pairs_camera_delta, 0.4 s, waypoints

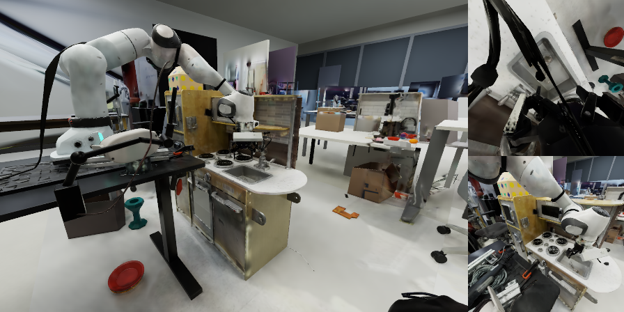R 48 14 1010, -1 88 48, -100 3 -6, 88. Camera 404, 0 -96 -29

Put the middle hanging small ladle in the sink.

position x=-2 y=-4 z=+1 rotation rx=+0.3 ry=-1.4 rz=+0.1 grip=-1
